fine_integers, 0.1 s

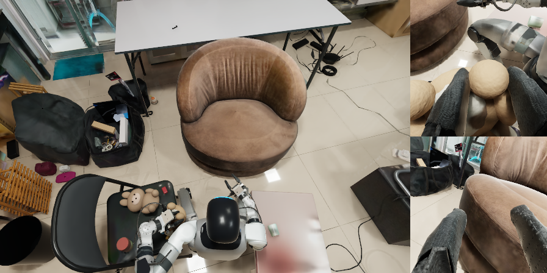R 323 -63 492, 79 61 0, 58 -75 32, 40. L 79 188 593, 47 -73 -50, -84 -54 -1, 28. Camera -171 46 1637, 56 3 -82, 5 -100 -1
32310,-6253,49238,-18272,-9822,-20382,4013,7945,18828,59332,20755,-11484,12138,2752

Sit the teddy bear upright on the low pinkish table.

30288,-5706,50586,-17473,-10571,-20791,3936,9956,17708,60926,19822,-9460,13867,0
